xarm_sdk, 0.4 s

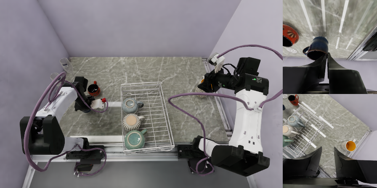R 271 -299 308, 65 51 -57, 64 -77 4, 42. L 229 337 101, 3 0 -100, -100 -1 -3, 7. Camera -119 10 854, 51 -2 -86, -1 -100 1
right.set_servo_cartesian([270.7, -298.9, 307.8, 175.6, -55.3, 43.6])
right.set_gripper_position(414)
left.set_servo_cartesian([229.0, 337.1, 100.7, -178.1, -0.2, -89.4])
left.set_gripper_position(72)

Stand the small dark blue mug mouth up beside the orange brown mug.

right.set_servo_cartesian([268.9, -299.2, 293.8, 181.2, -53.2, 39.0])
left.set_servo_cartesian([218.0, 339.6, 95.7, -181.0, 0.0, -89.5])
left.set_gripper_position(0)
